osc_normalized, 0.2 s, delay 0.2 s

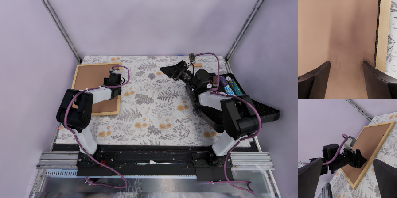R 413 -61 256, 64 75 17, 55 -29 -78, 88. L 430 278 41, 69 33 -64, 12 -93 -35, 56. Camera -121 11 854, 51 2 -86, 0 -100 -2

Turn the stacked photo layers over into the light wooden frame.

[0.000, 0.000, 0.000, 0.000, 0.000, 0.000, -1.00, 0.000, 0.000, 0.000, 0.000, 0.000, 0.000, -0.27]
